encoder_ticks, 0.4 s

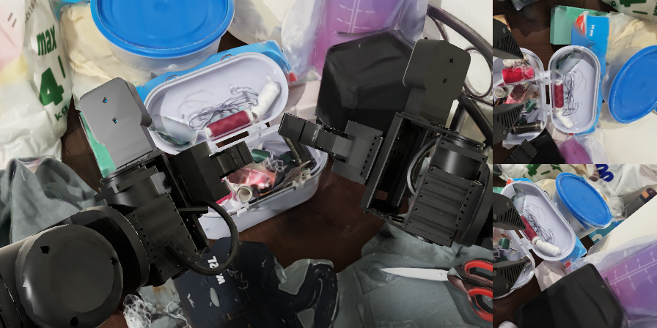R joints -13 -8 5 -113 -70 44 -48, 591 -122 130, 82 20 -54, -15 -83 -54, 41. L joints -89 39 -107 -106 134 -5 44, 575 3 125, 59 -34 -73, -5 -92 38, 58. Camera 95 123 782, 57 -20 -79, -32 -95 0
1905,1961,2104,757,1257,2546,1506,41,1036,2490,835,847,3568,1986,2546,58

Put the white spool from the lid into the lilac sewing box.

1540,2018,2128,1170,1103,2603,1220,26,1000,2561,803,903,3363,2197,2291,76
